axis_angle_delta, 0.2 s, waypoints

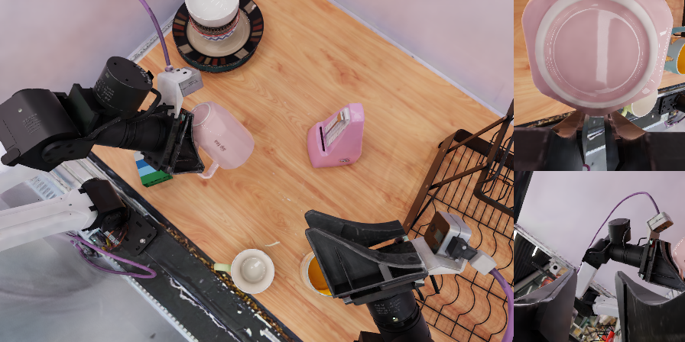R 207 -28 371, 28 83 48, 53 28 -80, 35. L 187 187 205, 51 -45 -73, 3 -85 53, 14. Camera 132 2 763, 19 17 -97, 65 -76 0

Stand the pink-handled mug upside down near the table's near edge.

right position: 0.0 0.0 0.0; rotation: -0.53 0.85 -0.01 0.1; gripper: 3.6
left position: 0.7 2.9 -4.2; rotation: 0.97 0.25 -0.01 10.6; gripper: 0.0
